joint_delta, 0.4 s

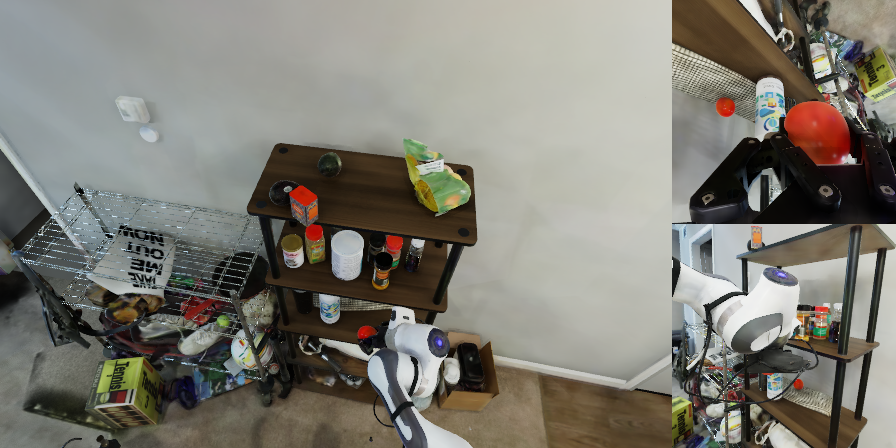R joints -110 60 97 -136 -33 137 -47, 528 -48 272, 30 53 -80, -83 55 5, 54. Camera -20 -75 1469, 63 15 -76, 23 -97 0

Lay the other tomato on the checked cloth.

R543423429444445649569501
